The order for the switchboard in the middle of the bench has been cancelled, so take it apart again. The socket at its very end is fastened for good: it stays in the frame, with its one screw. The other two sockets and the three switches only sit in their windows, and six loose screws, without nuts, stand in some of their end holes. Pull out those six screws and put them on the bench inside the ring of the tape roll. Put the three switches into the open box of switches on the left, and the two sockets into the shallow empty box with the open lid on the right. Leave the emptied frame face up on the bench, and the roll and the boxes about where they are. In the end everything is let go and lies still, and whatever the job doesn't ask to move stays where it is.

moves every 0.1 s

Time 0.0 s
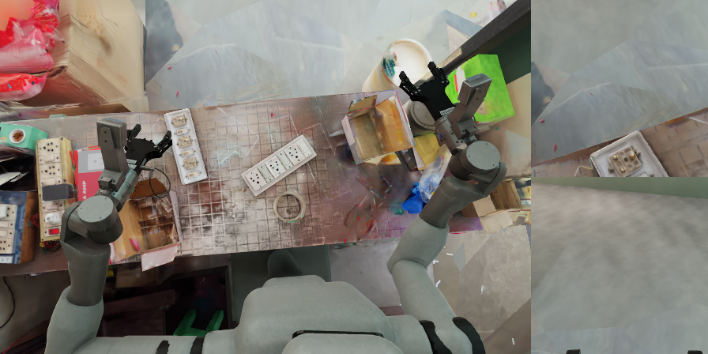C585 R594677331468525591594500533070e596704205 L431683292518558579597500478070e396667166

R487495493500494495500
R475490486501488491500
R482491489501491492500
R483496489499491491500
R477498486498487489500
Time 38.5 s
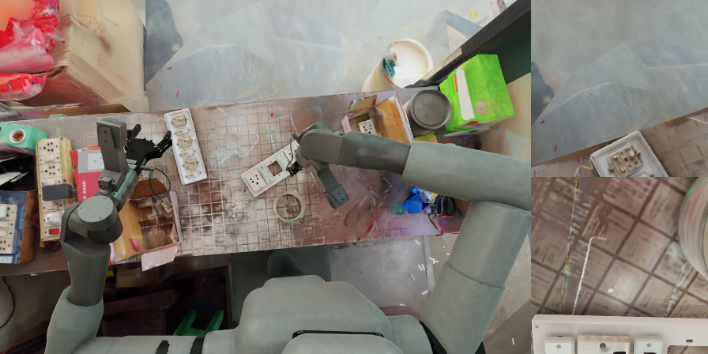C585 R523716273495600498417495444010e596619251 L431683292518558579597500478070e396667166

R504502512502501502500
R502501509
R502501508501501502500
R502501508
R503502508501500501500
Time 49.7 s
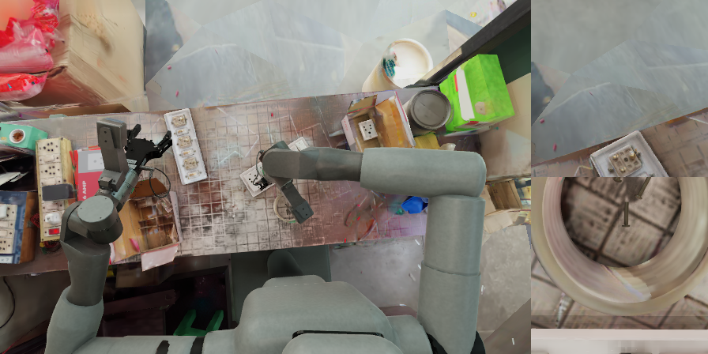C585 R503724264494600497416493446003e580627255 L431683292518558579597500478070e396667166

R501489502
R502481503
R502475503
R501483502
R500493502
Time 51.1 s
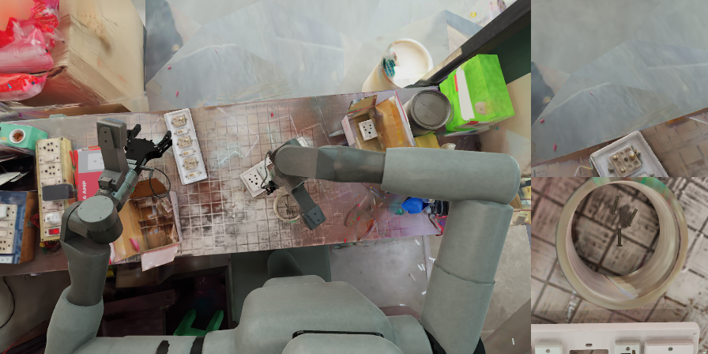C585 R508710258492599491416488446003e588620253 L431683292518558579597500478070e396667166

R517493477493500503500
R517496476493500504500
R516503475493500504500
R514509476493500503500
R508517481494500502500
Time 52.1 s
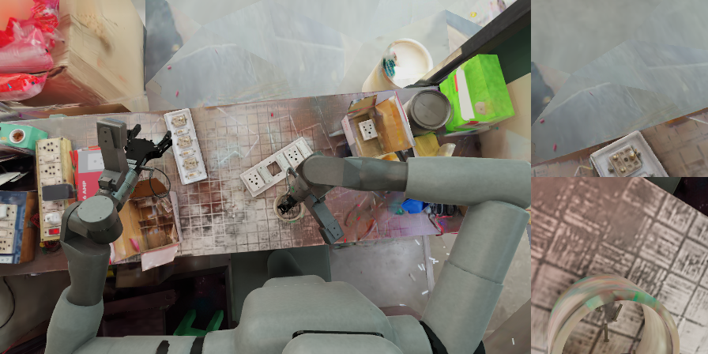C585 R515718243484596476418473450003e600627251 L431683292518558579597500478070e396667166

R498511496
R498509496
R498508497
R498508497
R498509497
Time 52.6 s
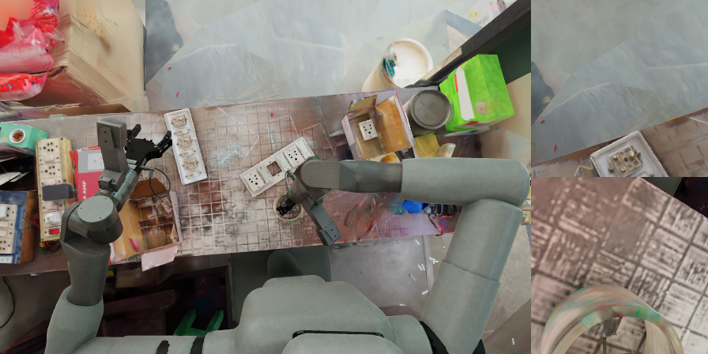C585 R514721242484596475418473450003e600630252 L431683292518558579597500478070e396667166

R498507498
R499504499
hold
hold
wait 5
R500500500500499500514
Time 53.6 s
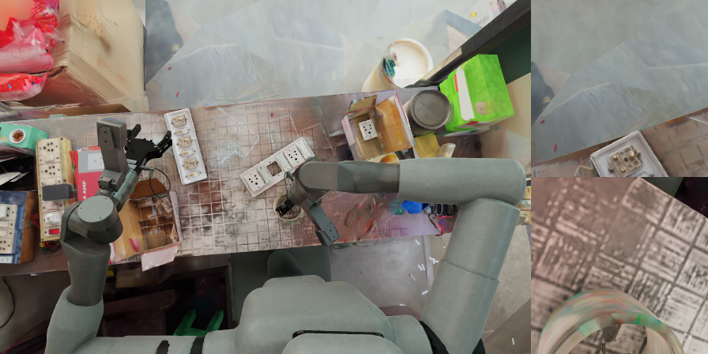C585 R514723241484596475418473450005e599630252 L431683292518558579597500478070e396667166

R500500500500499500507
R502488503
R504476507
R502469514
R500469517
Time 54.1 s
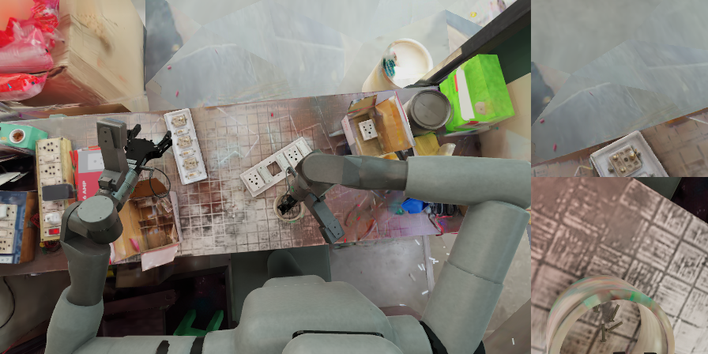C585 R515714244484595474418473449011e599626252 L431683292518558579597500478070e396667166

R493482525503500498500
R486495530505500496500
R481503528504500495500
R481505528503500496500
R481507527504499496500
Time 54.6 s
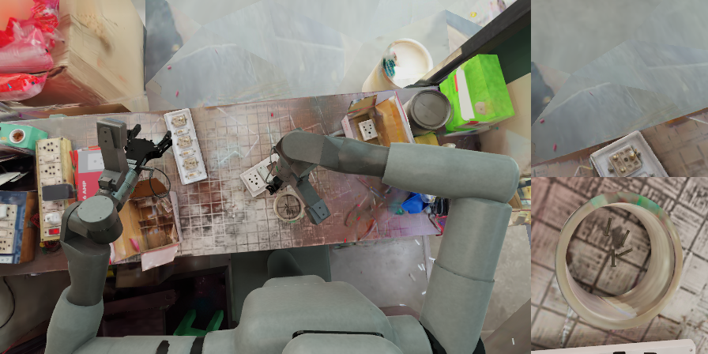C585 R508713258491598480417482448011e587623253 L431683292518558579597500478070e396667166

R482508527504499496500
R483507523503499496500
R486506521503500496500
R488505516502500497500
R493502509
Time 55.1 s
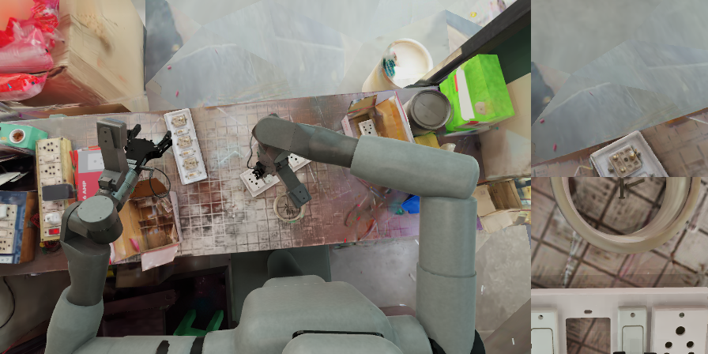C585 R500716269497599485416489447011e573625254 L431683292518558579597500478070e396667166

R494502507
R494502508501500499500
R495503508
R496502506501499499500
R496502506
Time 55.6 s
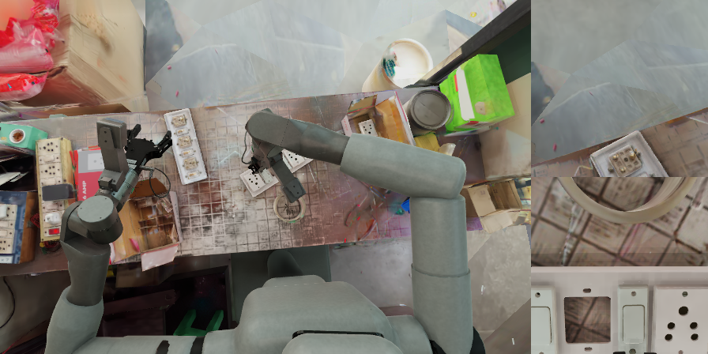C585 R498717272498599487416491446011e569626254 L431683292518558579597500478070e396667166

R496502505501499499500
R497502506
R497502505501500499500
R498501503
hold
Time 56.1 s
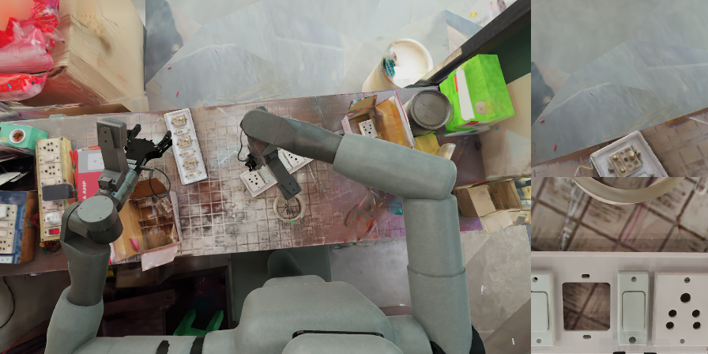C585 R496718274499599488416493446011e566628254 L431683292518558579597500478070e396667166

hold
hold
R500510499
R500519497
R500515496
R500508497
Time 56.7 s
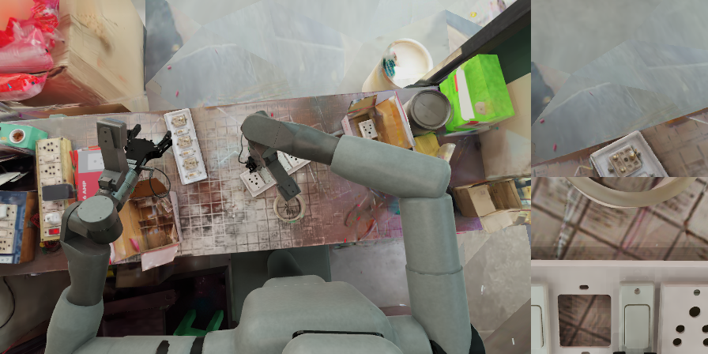C585 R496723274499599488416493446011e566631254 L431683292518558579597500478070e396667166

R500505499
R500503500500500500495
R500501500500500500495
R499500500500500500495
hold
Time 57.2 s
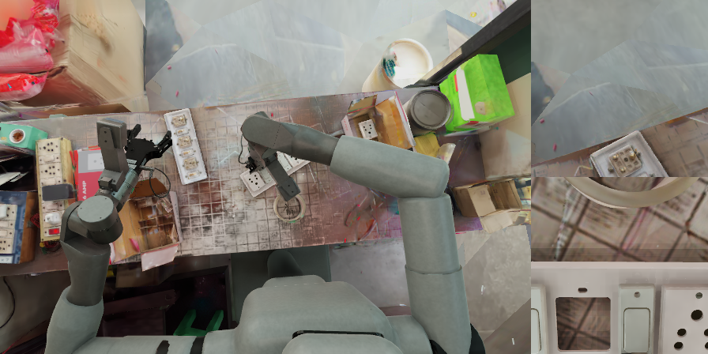C585 R496724274499599488416493446003e566631254 L431683292518558579597500478070e396667166

hold
hold
R501494500500500500508
R501488501
R501480503
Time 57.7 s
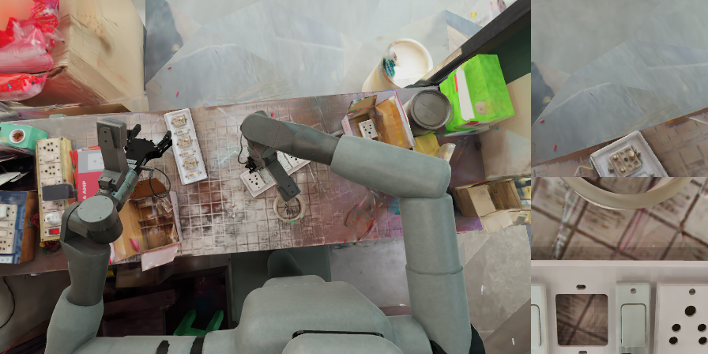C585 R496721273499599488416493446003e566630254 L431683292518558579597500478070e396667166

R502476503
R502484503
R501494502
hold
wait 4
R508493490500500498500
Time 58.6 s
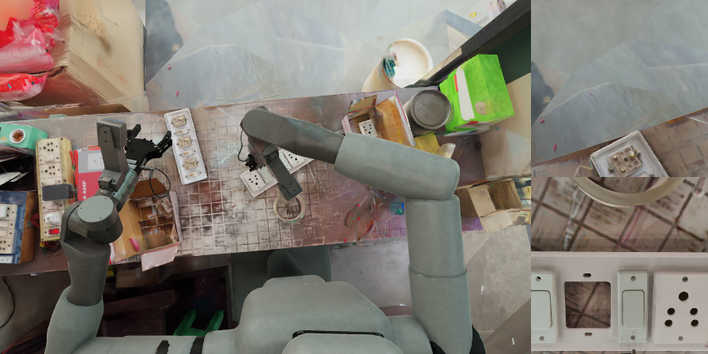C585 R497716273500599488416493446003e567625254 L431683292518558579597500478070e396667166

R515488478
R519486474500500495500
R521487473500499493500
R520490473501499493500
R521492473501499493500e500471490
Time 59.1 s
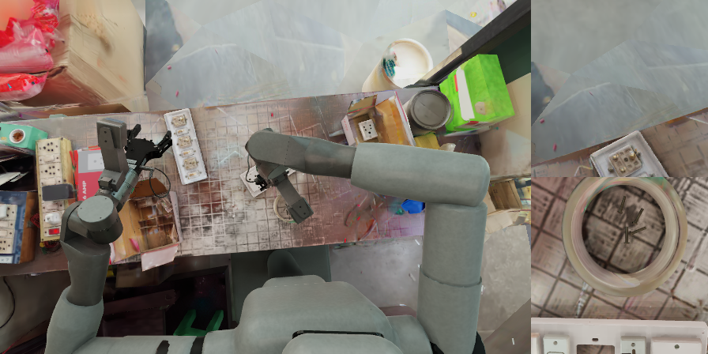C585 R506710259509599487415501447003e572615252 L431683292518558579597500478070e396667166

R521495472501499492500e497471489
R522496474501499492500
R522502472500499492500
R521506474501499493500
R512505484500499496500e493488493
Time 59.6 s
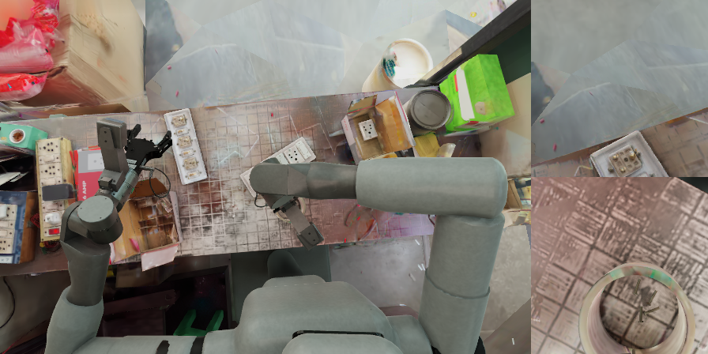C585 R516710246521597488417512446003e571607249 L431683292518558579597500478070e396667166

R508511491500499497500e490494496
R509517496501499496500
R509518493500499496500
R505513494
R503511496
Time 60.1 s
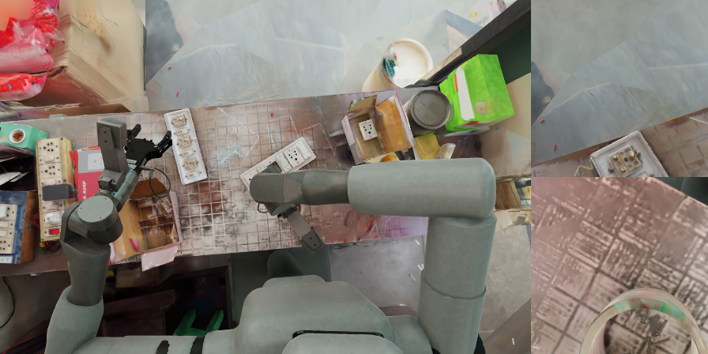C585 R520717244526596489418516446003e568607248 L431683292518558579597500478070e396667166

R502511497
R503511497
R502509497
R502508497
R502508498e503511505
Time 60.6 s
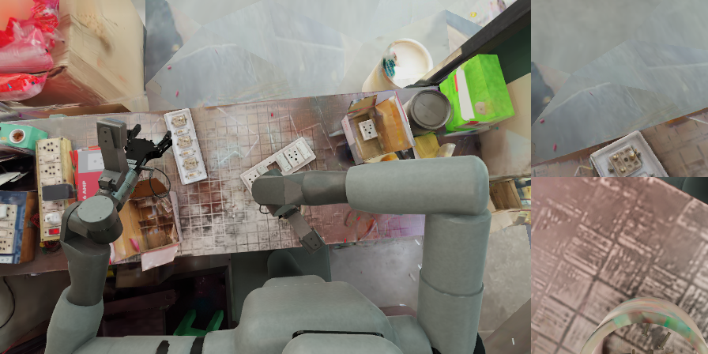C585 R521721243526596489418516446003e568609249 L431683292518558579597500478070e396667166

R502509498e504512505
R501507497
R500503498
hold
hold
hold
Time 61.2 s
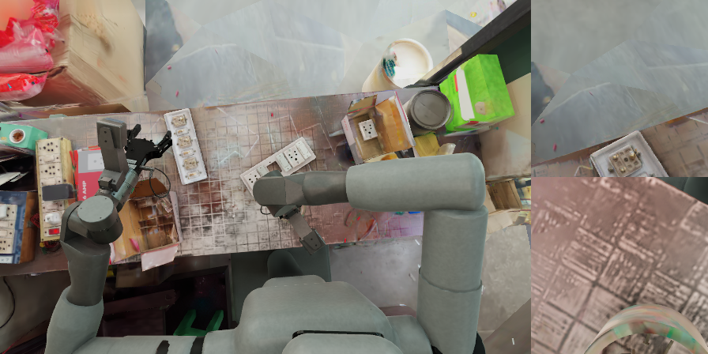C585 R522723243526596489418516445003e569612250 L431683292518558579597500478070e396667166

R500501499500500500514
R500501500500500500507
R496489501
R493476503
R490469512501502501500
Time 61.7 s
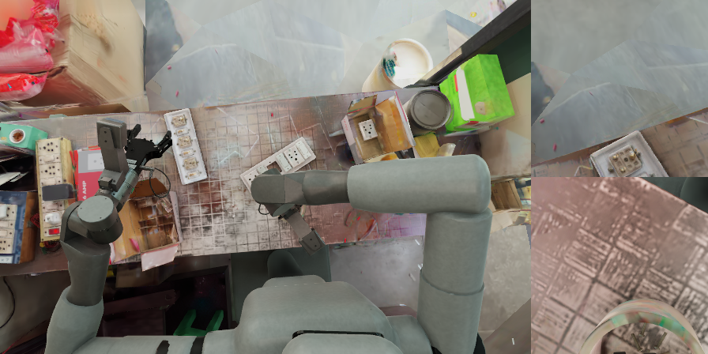C585 R520717243526596487418516446010e569609250 L431683292518558579597500478070e396667166

R490468517502504501500
R493479516503510501500
R496491513503516501500
R499497513503517501500e502491496
R500498515503517501500e503492496
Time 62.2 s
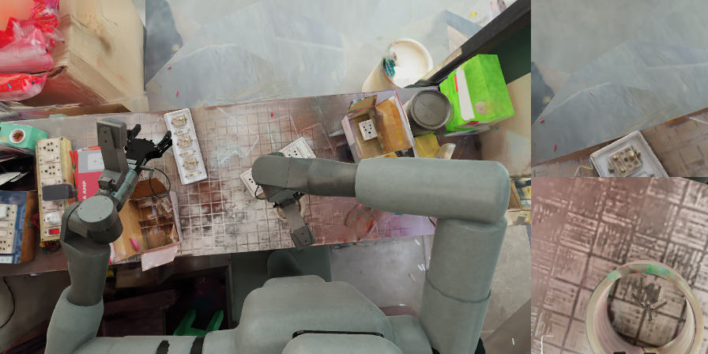C585 R517710249521597485407516466010e571604247 L431683292518558579597500478070e396667166

R500498517504518501500
R500499517503518502500
R500499517503517502540
R500499517503517501540
R499500515503518501540
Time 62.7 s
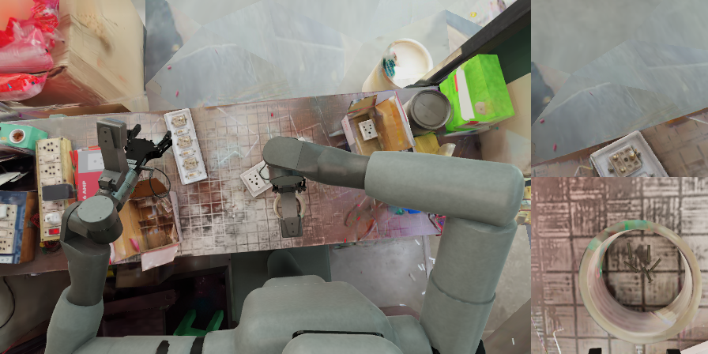C585 R517710256514598485401514498048e574603247 L431683292518558579597500478070e396667166

R499500515503518501528e511505503
R500500515502517501516e512507504
R499502513502517502506
R499503513502518502500
R500503513502517502500
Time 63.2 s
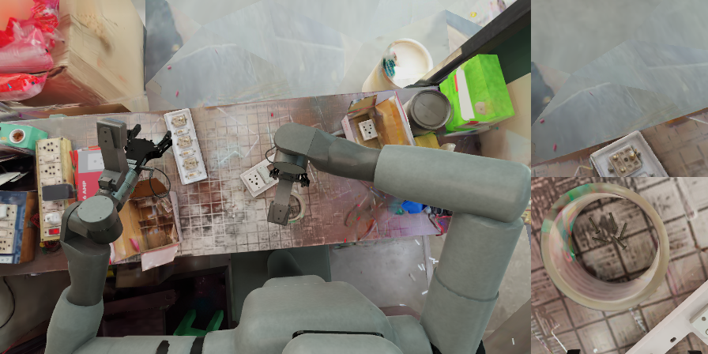C585 R517711263507599486405511530069e578605248 L431683292518558579597500478070e396667166

R500503515502517501500
R500504515502518501500
R500505516503518502500e511511505
R501506515503517501500e512513505
R499506513502517502500
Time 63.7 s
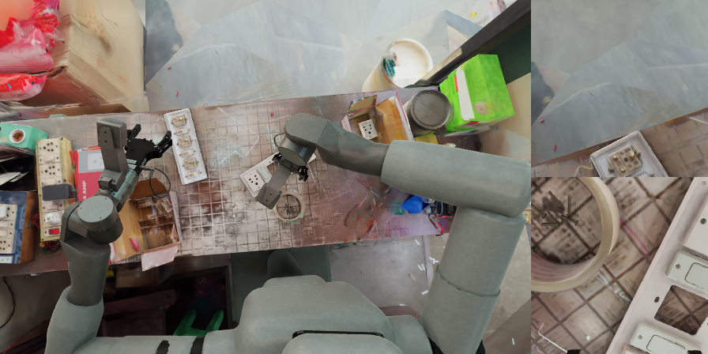C585 R517714271501599490419507559069e582609250 L431683292518558579597500478070e396667166

R498506513502517502500
R499503508501510501500
R500503507500509501500
R500504508501511501500
R500504509502511501500
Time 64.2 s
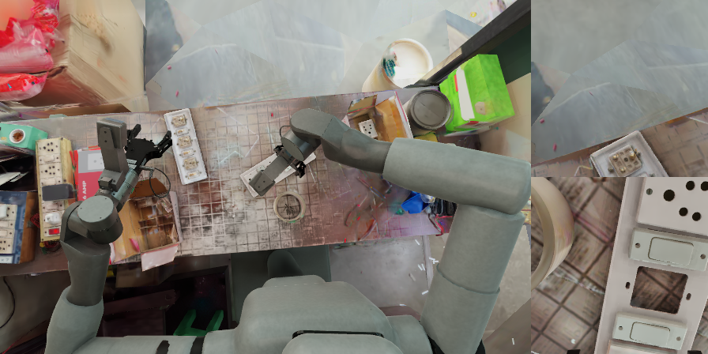C585 R516716276497600493434503575069e584611251 L431683292518558579597500478070e396667166

R500503504501506500500e505508503
R500503504500505500500e506509503
R499503504500507501500
R499503507501509501500
R499503507501509501500
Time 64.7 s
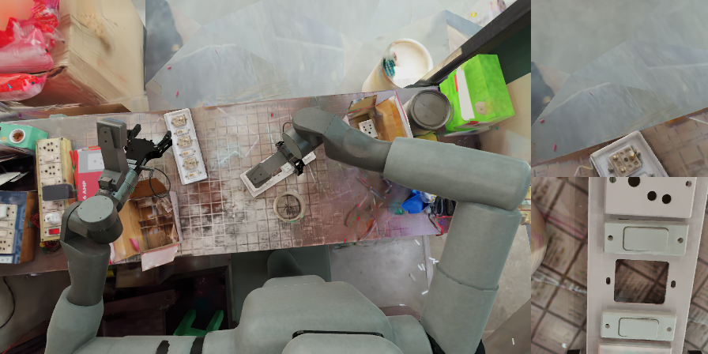C585 R516717279496600495444502583069e585614251 L431683292518558579597500478070e396667166

R500502504500505501500
hold
hold
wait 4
R496508498
R492517496
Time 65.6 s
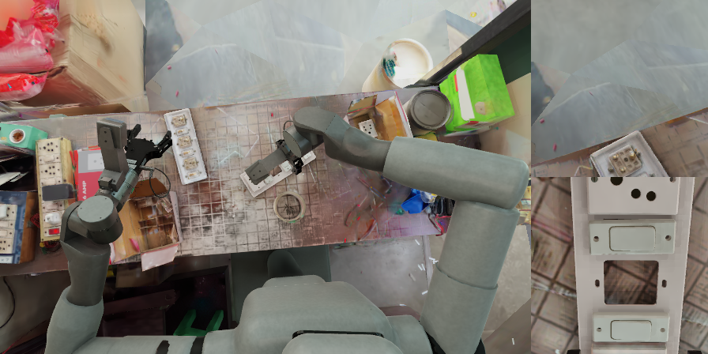C585 R515719280494600495447501585069e585615252 L431683292518558579597500478070e396667166

R493519494
R497516496
R499508499501500500475
R500503500501500500475
R500501499500499499485
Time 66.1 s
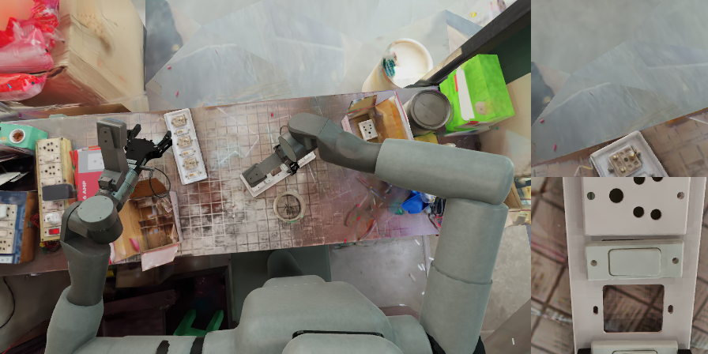C585 R514724278494600495447501585056e583619253 L431683292518558579597500478070e396667166

R501501499500499499490
R500501499500499500490e502503501
R500501499500500500490
R501497499
R501493499
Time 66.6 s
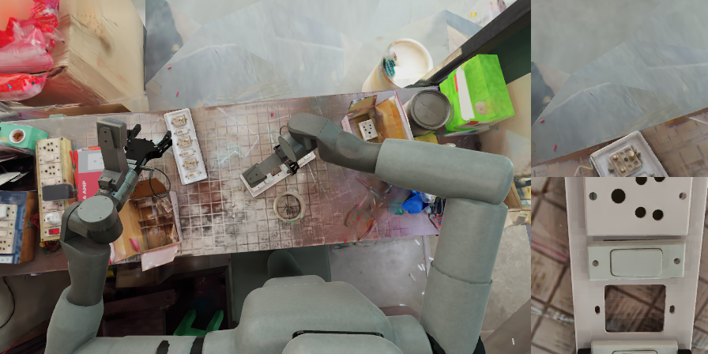C585 R514724278494600495446501584056e584619253 L431683292518558579597500478070e396667166

R502480501
R502470502
R500478504
R499491503
hold
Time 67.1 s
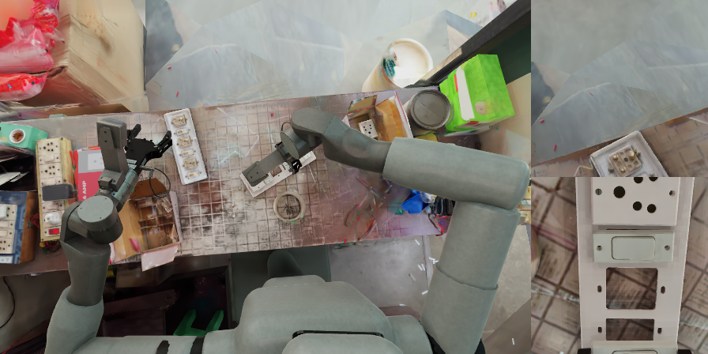C585 R514716278494600495446501584056e585615252 L431683292518558579597500478070e396667166

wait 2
R497499499
R494499496
R493499495
R492500494
R492500494
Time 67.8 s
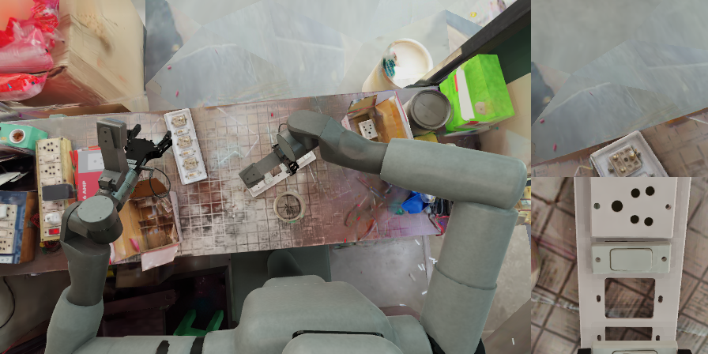C585 R512715277494600496447501585056e584614252 L431683292518558579597500478070e396667166

R493500494
R492502494
R492504493
R493504494
R496506496
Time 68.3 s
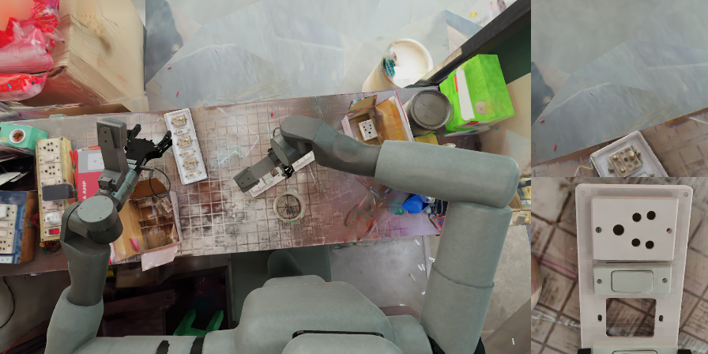C585 R509716275494600496447501585056e582615252 L431683292518558579597500478070e396667166

R497509497500501500490e500512504
R498508498e501512503
R498507497
R499506499
R499507500
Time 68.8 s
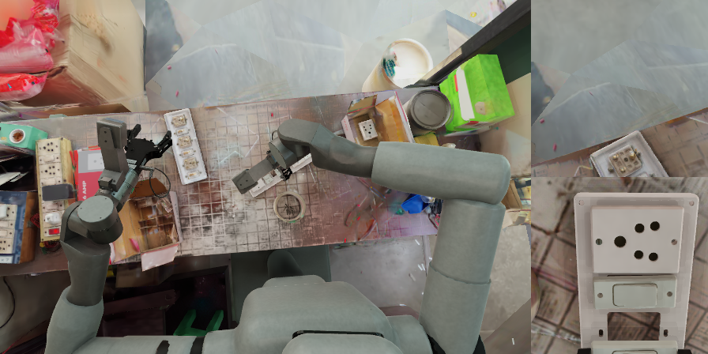C585 R508720274494600496448501585056e582619253 L431683292518558579597500478070e396667166

R499507500
R499508500
R500508500
R500508500
R499507499
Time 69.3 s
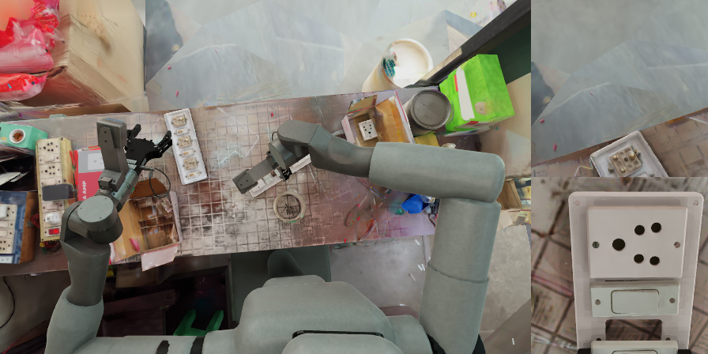C585 R508723274494600496448501585056e581621254 L431683292518558579597500478070e396667166

R499505499e501509502
R499503500e502507502
hold
hold
hold
hold
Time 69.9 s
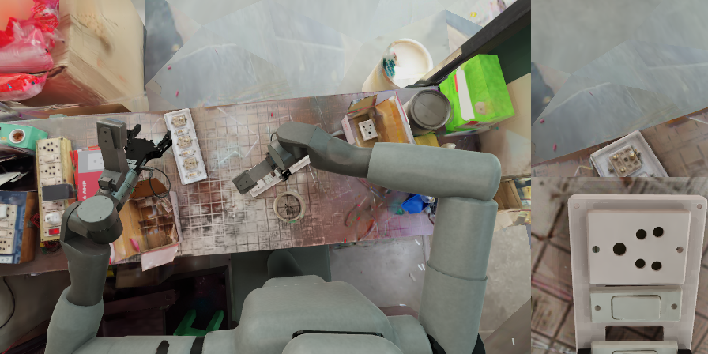C585 R508724274494600496447501585056e582622254 L431683292518558579597500478070e396667166

R500500500500500500515
R500500500500500500515
R501490500500500500511
R502480501
R502479498501500500460
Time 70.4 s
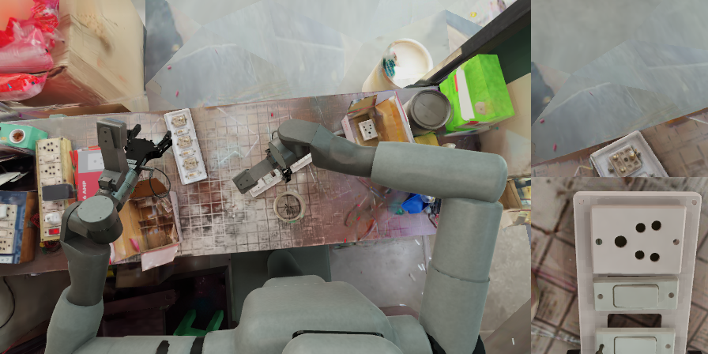C585 R509719274495600496448501585063e583620253 L431683292518558579597500478070e396667166

R504484494501499500460
R505491492500499500460
R505495494500500500476e509500499
R505497494500500500488e509502500
R504498493
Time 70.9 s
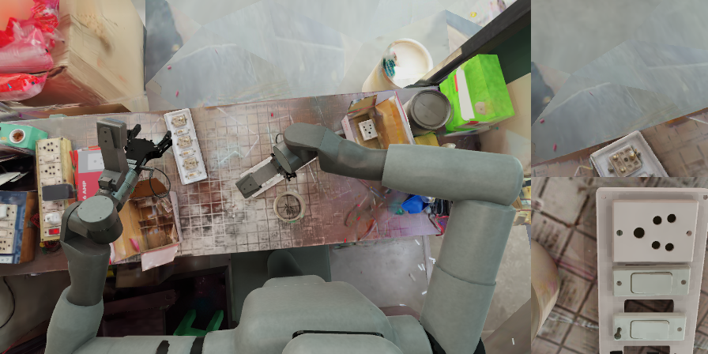C585 R511716271495600496447500585014e587618253 L431683292518558579597500478070e396667166

R505499493
R503499495
R501498498
hold
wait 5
R499509499
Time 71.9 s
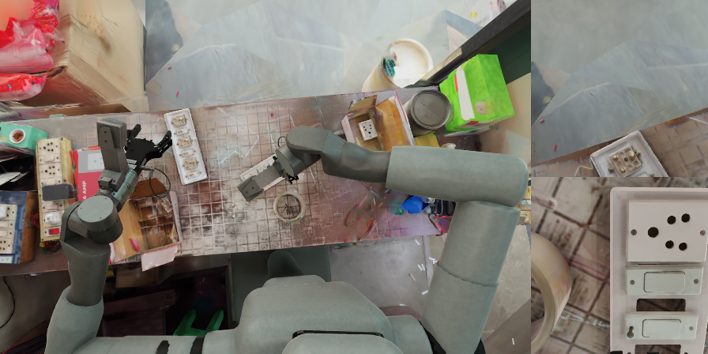C585 R512715270494600496447500585014e588618252 L431683292518558579597500478070e396667166

R498518497
R499521496
R499518497
R499511499499500500495
R500505499499500500495
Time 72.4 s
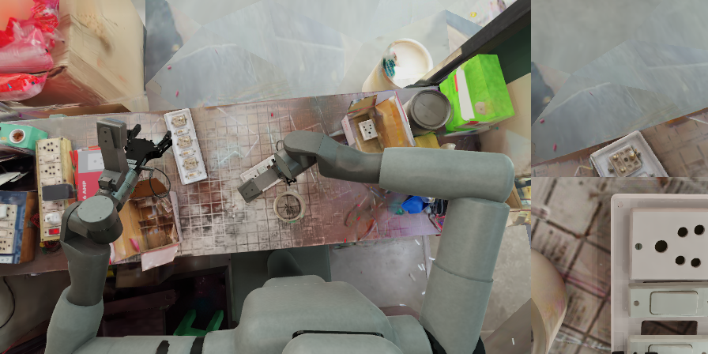C585 R511722269494600496447501585011e587622253 L431683292518558579597500478070e396667166

R500502500500500500495
R500501500500500500495
R500501499500500500495
hold
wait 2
R501495500500500500508
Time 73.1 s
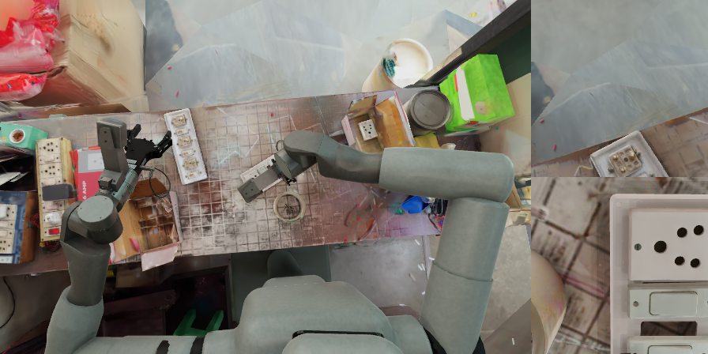C585 R511722269494600495447501585004e587622253 L431683292518558579597500478070e396667166

R501489500
R501480502
R501475503
R500483503
R499493502
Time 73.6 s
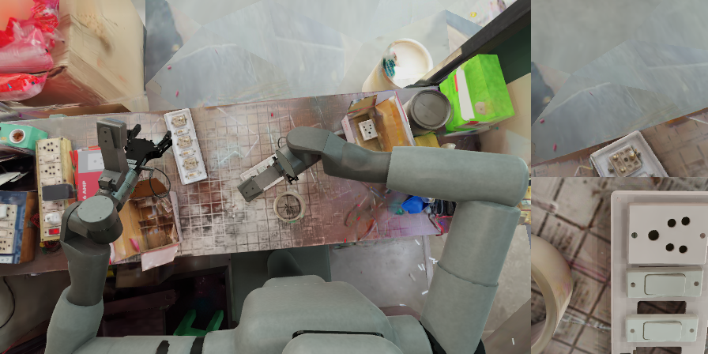C585 R512715269494600496447501585004e589618252 L431683292518558579597500478070e396667166

hold
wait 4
R503492489498500500500
R507485479497499500500
R508485475495499500500
R509489473494500500500
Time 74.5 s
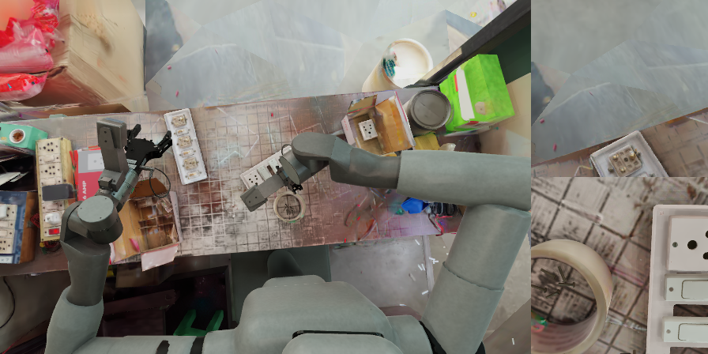C585 R514710260495599489447506585004e592616251 L431683292518558579597500478070e396667166

R510494472493500500500
R510497471493500500500
R509504472493500500500
R508508471493499501500
R504516478493500501500
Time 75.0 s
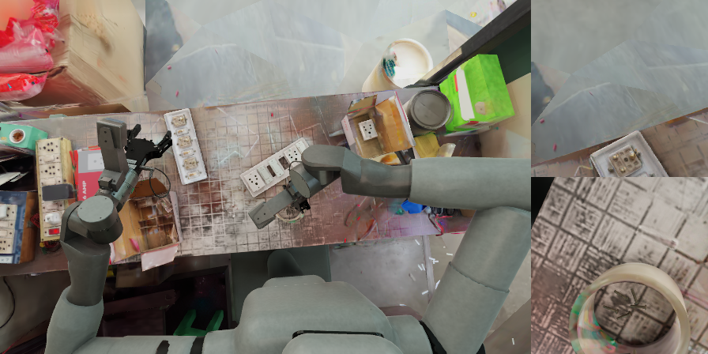C585 R519711246494597477446516583004e597617250 L431683292518558579597500478070e396667166

R502520487495500500500
R501519491496500499500
R500512495
R499510498
R498511498
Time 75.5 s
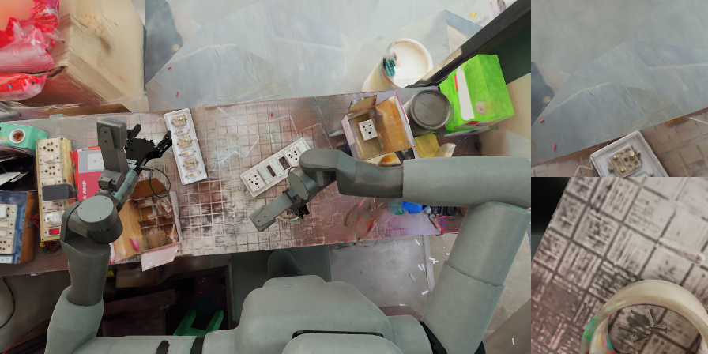C585 R519718242494596473447520582004e597622251 L431683292518558579597500478070e396667166

R499511498e501511502
R500509498e501511502
R499508498
R499508499
R499508499
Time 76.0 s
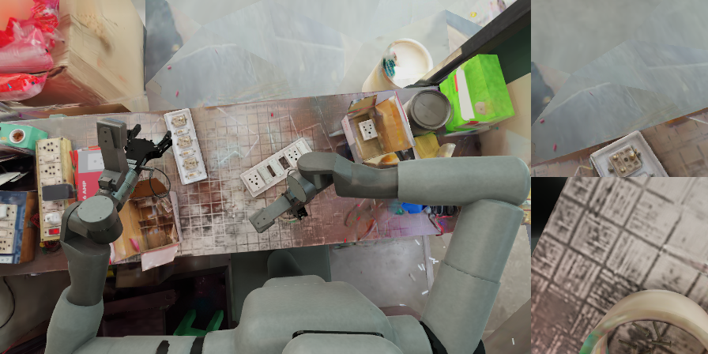C585 R518721241495596473446520582004e596625252 L431683292518558579597500478070e396667166

R500507499
R500504500
R500502501
hold
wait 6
R500500500500500501514
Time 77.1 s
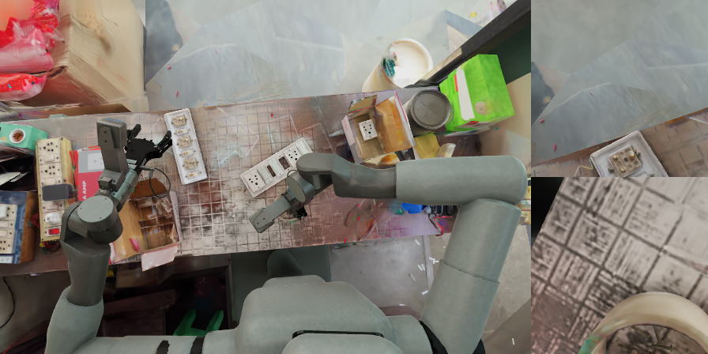C585 R518723241494596473446520582006e596626252 L431683292518558579597500478070e396667166

R500500500500500501507
R502488503
R502476506
R502467520502501501500
R503465532504501501500
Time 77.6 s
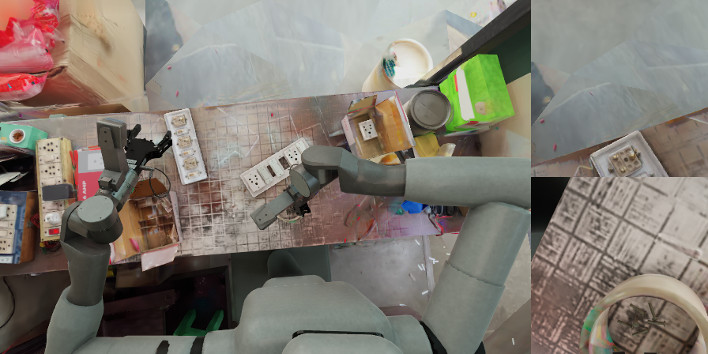C585 R520714245495596473446520582011e598622251 L431683292518558579597500478070e396667166

R503478540506501500540
R503493541507501500540
R504500538507501500540
R503500524504500500527
R502503523504500500515
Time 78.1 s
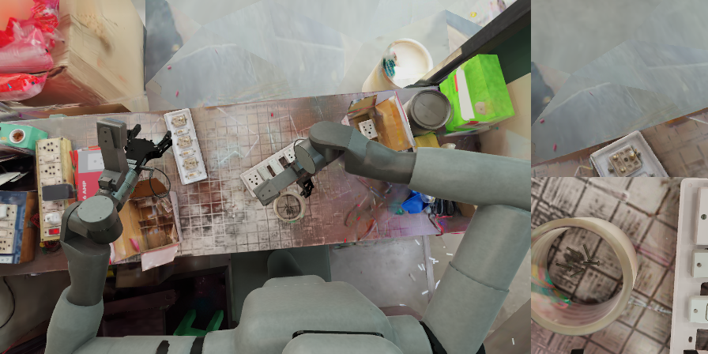C585 R521711262494598483447512584067e598618250 L431683292518558579597500478070e396667166

R503507530505500500506
R503508534506501500500
R502506522504501500500e494497501
R502507517503500500500e494497501
R502506518
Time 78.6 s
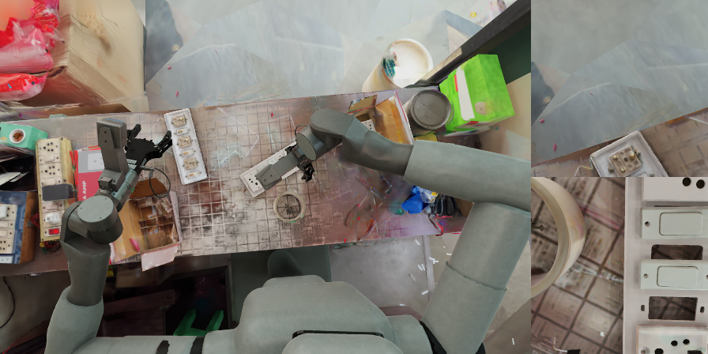C585 R523714275494599490447505585069e595618251 L431683292518558579597500478070e396667166

R502506518503500500500
R501506513
R501505509502500500500
R501504508
R501503507
